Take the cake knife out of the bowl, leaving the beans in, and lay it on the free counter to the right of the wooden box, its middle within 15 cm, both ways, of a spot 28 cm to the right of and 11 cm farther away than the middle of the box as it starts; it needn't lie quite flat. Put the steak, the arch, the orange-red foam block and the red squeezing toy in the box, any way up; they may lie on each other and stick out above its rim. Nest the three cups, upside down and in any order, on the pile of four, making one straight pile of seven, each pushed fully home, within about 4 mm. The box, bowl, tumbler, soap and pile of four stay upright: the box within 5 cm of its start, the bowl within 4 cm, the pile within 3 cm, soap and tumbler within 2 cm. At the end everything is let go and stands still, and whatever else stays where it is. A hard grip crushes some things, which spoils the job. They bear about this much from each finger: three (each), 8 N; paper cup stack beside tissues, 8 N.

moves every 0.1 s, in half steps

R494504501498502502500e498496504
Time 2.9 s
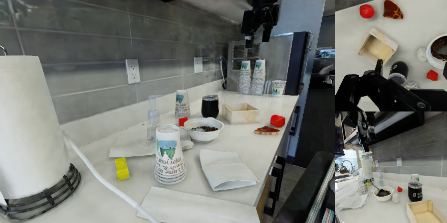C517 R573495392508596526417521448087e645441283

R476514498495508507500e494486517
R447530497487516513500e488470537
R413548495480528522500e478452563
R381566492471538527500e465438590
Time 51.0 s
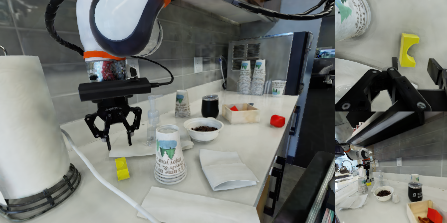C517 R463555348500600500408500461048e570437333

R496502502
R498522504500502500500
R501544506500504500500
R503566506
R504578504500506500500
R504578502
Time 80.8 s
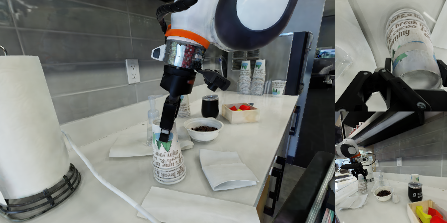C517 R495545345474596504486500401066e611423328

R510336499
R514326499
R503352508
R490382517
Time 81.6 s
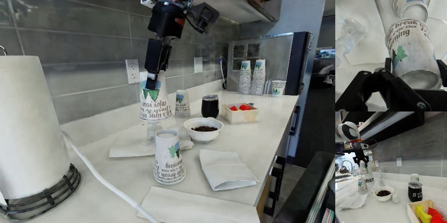C517 R488517350472596505483500401066e620422326

R435498551498494496500
R433494551498494498500
R431492549498494498500
R432490547498492498500
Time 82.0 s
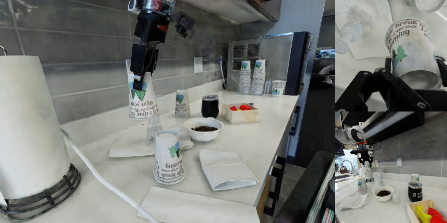C517 R480517357472596506483501401066e610422329

R432490545498492498500
R432488545498492498500
R432488543496494500500
R432488543496494500500
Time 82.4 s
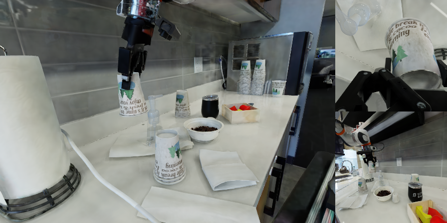C517 R470518366473596507483502401066e599424332

R432488541494494501500
R432486541494492501500
R430486541494492501500
R430486541494494501500
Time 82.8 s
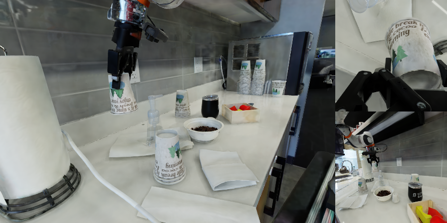C517 R461518373473596506483502401066e590427334

R428486542494494501500
R428484542496494500500
R447484528496492500500
R448484523496492500500
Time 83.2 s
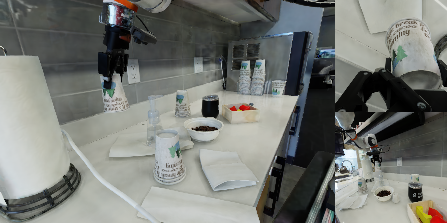C517 R453519379474596507483502401066e581431337

R454482519494492503500
R456480519494492503500
R465480514494492503500
R461468516496492502500
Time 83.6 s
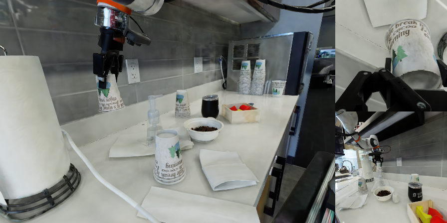C517 R448519383474596506483502401066e576434339

R456454521496492502500
R463456514496492502500
R473464507496492502500
R484474498496492502500
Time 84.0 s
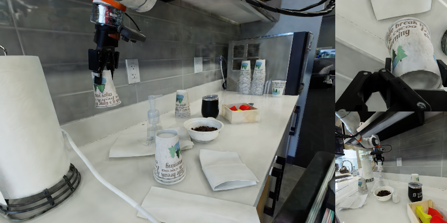C517 R444516386474596507483502401066e573436341

R489480491494492503500
R493480489494492503500
R495480490496492502500
R497482492498494500500
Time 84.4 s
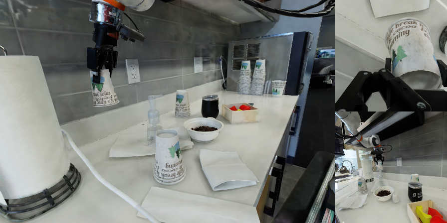C517 R443514386473596505485500401066e572437341

R499488494
R501494494
R502498496
hold
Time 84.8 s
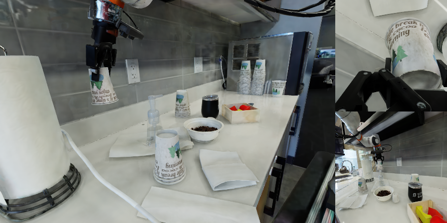C517 R442513385473596504487500401066e572437341

hold
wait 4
R512502521500508500500e509496505
R547504582498524500500e520492518
R597508663498550500500e540484536
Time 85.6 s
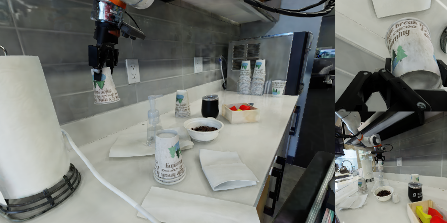C517 R445513391474596505481500402066e573436342

R659512737498574500500e564476552
R636508687500560500500e560476538
R669506694502568502500e574470535
R690506684504578504500e583468526
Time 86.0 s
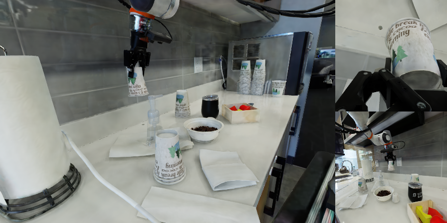C517 R468515426478597511450498414066e579435350

R718508687506586503500e590466519
R666506628506562503500e573472509
R646504594506552503500e564474499
R597500548506538503500e549478491
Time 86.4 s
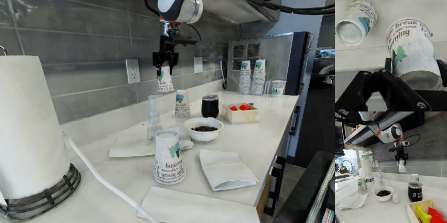C517 R495517450483597518424499435066e588432354

R558500520506526501500e535484488
R528498503506516501500
R509496493506508501500
R501496492508506501500
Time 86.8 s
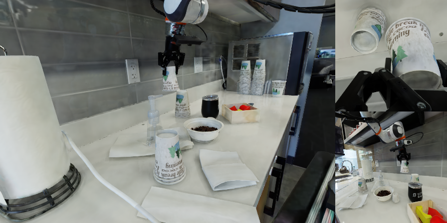C517 R500517452484597519420499440066e591431354

R501496494508504501500
R504496496508504501500
R506496495504502502500
R506498497
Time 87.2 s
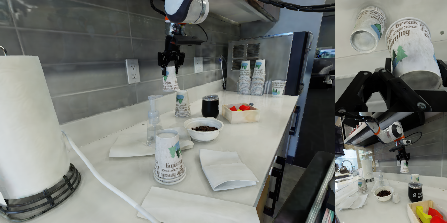C517 R500517452484596521419500441066e592430353

R506498499
hold
hold
hold
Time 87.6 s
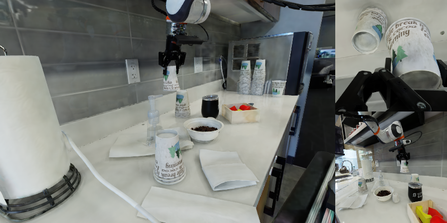C517 R501517452484596522419500441066e593430352

R496502502
R496500502
R496500502
R496500502
R496500502
R496500502
R512500521
R526500538
R540500554
R547500564
R545502568
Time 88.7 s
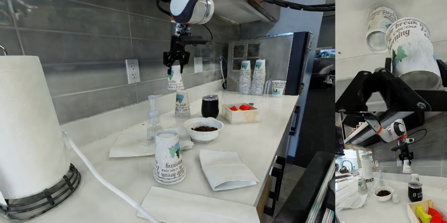C517 R507516457485596523418501443066e594430353

R541502568
R537504567
R533504565
R521516548
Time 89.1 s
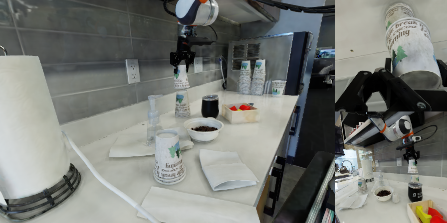C517 R515517467486596524418502443066e594431356

R509528533
R498548518
R489562511
R489574509
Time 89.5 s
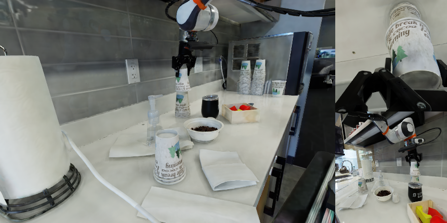C517 R517521469486596523418501443066e593432359

R492582505
R494582503
R496582500
R498580500
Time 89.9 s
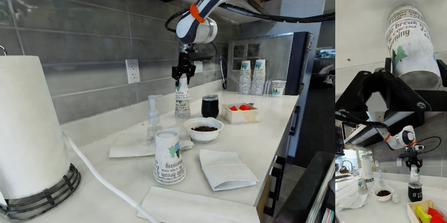C517 R516535470486596523418501443066e590435363

R498578500
R498566500
R498556500
R498540500
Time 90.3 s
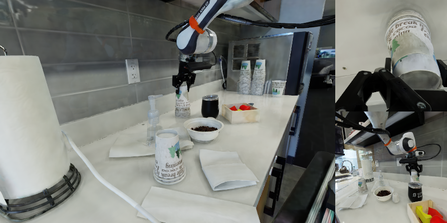C517 R516545470486596522418501443066e588437365

R498530500
R500520500
R500512500
R500508500500496502522
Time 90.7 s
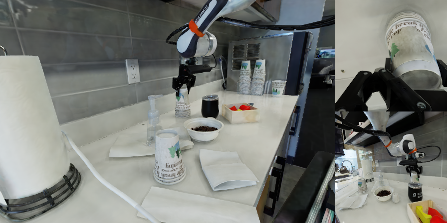C517 R516547470485596522418501443067e588438366

R500508500500496502522
R500508500500496502520
R500508500498498502510
R502504500
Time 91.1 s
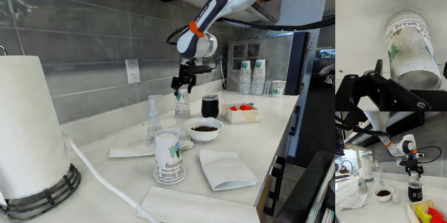C517 R516548470484596522419500442088e588438366

hold
R500466500
R498432498
R498398498
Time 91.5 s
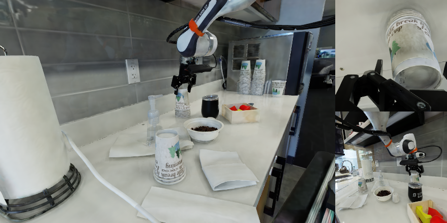C517 R516545471483596523419500441088e588438365

R502376496
R505368491
R507368489
R507408489
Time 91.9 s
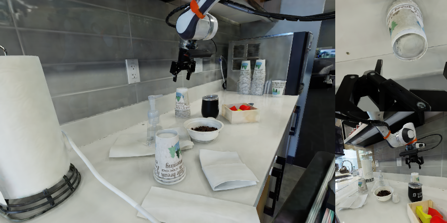C517 R515527471482596524419499441088e591434361

R507446491
R507480493
R508496495495502494500
R508496495
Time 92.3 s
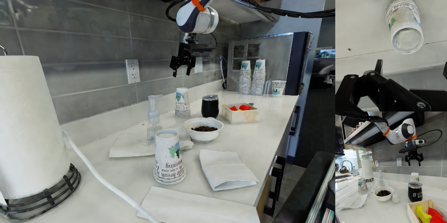C517 R515523470482596523419499441088e593433359

R508496495
R504494500
R502494502
R502496502
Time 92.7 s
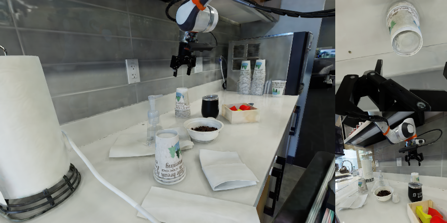C517 R516522470483596521419499441088e593433359

hold
hold
hold
hold
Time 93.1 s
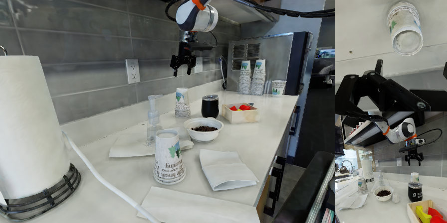C517 R516522470484596522419500442088e593433359

hold
hold
hold
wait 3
R484498484500496502500e501496492
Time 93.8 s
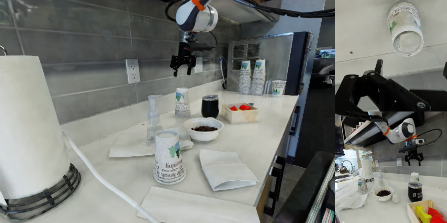C517 R516522470485596522419500442088e592433359

R448496429500486502500e503486468
R404494347500470502500e507472435
R370492250500454502500e524458397
R406490287500462502500e531460408
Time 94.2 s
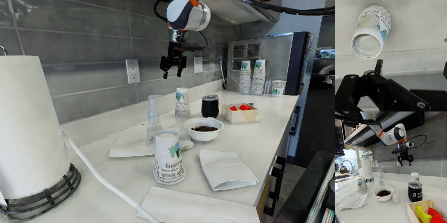C517 R499523450482597518428500431088e591431353

R420490233502456504500e557452388
R446498188502448504500e586450379
R474502251502458504500e581460403
R494510209503450506500e604464401
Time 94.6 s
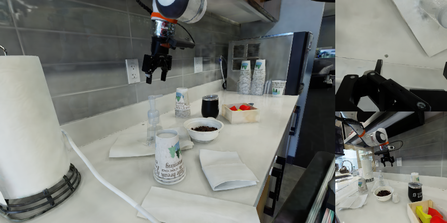C517 R485523408479597512446499416088e596426339

R526518190505444506500e627470407
R536516265505456506500e609478428
R557522253505452506500e622484437
R577524275505454506500e626492453
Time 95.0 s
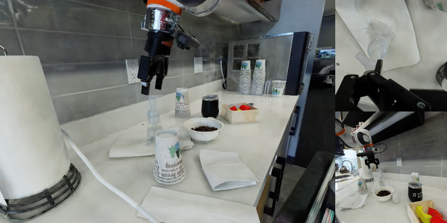C517 R486526368477597507469499405088e608423330

R583528292503456506500e623496465
R576522343503466508500e606500475
R557512414503480508500e579502484
R539504470503490508500
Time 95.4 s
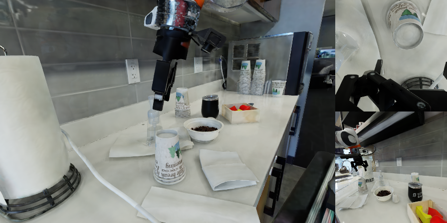C517 R494529345476597503485499401088e618422327

R526502495503496508500
R516502502503498506500
R512502503503498506500
R512502503503498506500
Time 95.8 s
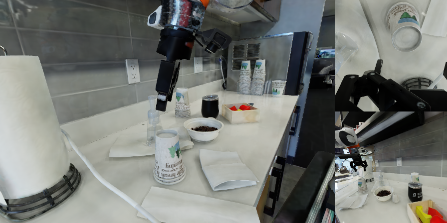C517 R495529344474597503485499401088e621422326

R512500503
R510500503
R506498501
hold
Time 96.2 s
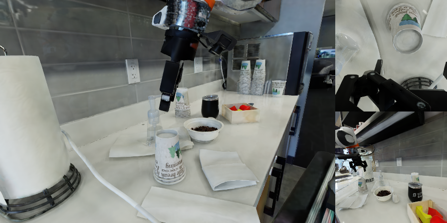C517 R496529344473596504485500401088e623423326

hold
hold
hold
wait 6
R496522500498500498490
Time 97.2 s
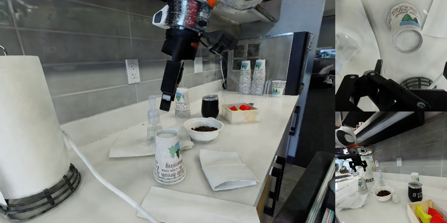C517 R497529344472596504486500401088e623423326

R494544499498500498490
R494562499498500500493
R496574498
R498576496
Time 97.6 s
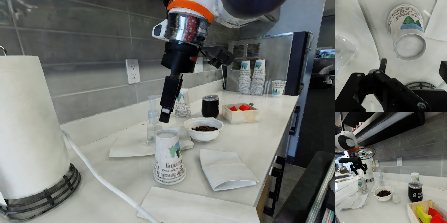C517 R496537345473596504486500401078e618422327

R500574496
R500552496
R500546496
R500540498
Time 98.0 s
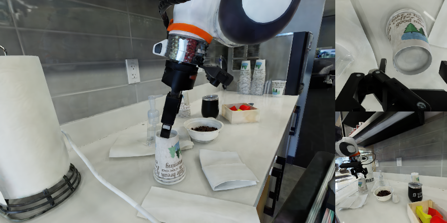C517 R496545345473596504486500401078e612422327

R500538498
R502530498
R502526498500500500487
R502522498500500500487
